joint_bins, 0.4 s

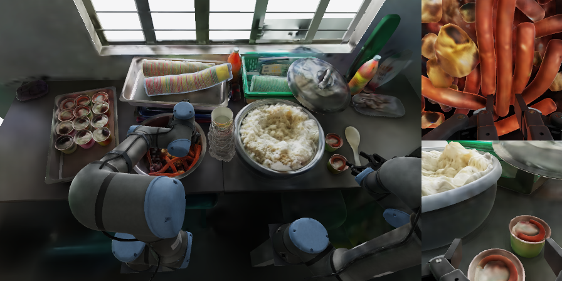R joints -148 -110 -132 -25 158 -87, 325 -618 140, 81 46 -37, 50 -87 0, 87. L joints -98 -94 -125 -51 90 -54, 414 112 88, 0 0 -100, 71 -70 0, 25. Camera -130 47 1081, 51 -3 -86, -4 -100 1

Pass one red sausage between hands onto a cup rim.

153 184 144 84 107 178 137 128 126 126 132 128 128 0
